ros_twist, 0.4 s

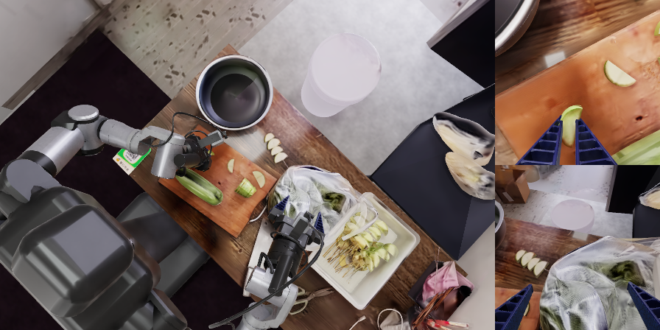R 441 -311 232, 79 23 -57, 28 -96 -1, 103. L 356 28 72, 31 -16 -94, -31 -95 5, 16. Camera 367 -153 1325, 4 4 -100, 70 -72 0

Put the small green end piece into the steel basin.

right_twist: {linear: {x: 0.000, y: 0.000, z: 0.000}, angular: {x: 0.00, y: 0.00, z: 0.00}}
right_gripper: {position: 0.103}
left_twist: {linear: {x: 0.023, y: 0.011, z: 0.023}, angular: {x: 0.00, y: 0.00, z: -0.02}}
left_gripper: {position: 0.009}
